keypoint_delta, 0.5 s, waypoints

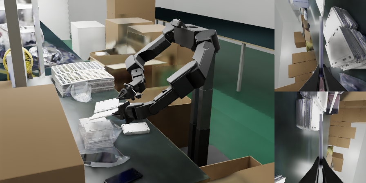R -113 694 1774, -77 31 -56, -25 -95 -18, 5. L -116 667 1492, -81 31 50, 26 95 -16, 5. Camera 836, 0 34 94, 100 0 0

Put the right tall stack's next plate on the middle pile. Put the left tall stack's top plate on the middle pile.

R532501554498497501500506503 L503498499500494504503502502
